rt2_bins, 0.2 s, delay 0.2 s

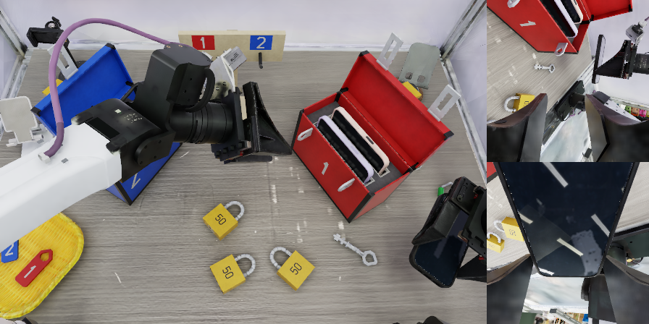R 149 -330 154, 14 18 -97, -58 -78 -22, 76. L 292 -59 238, 27 -83 -49, -24 -55 80, 43. Camera 5 0 720, 48 -2 -88, -1 -100 2

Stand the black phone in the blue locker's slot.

0 130 140 134 133 122 135 151 128 128 127 128 129 128 132
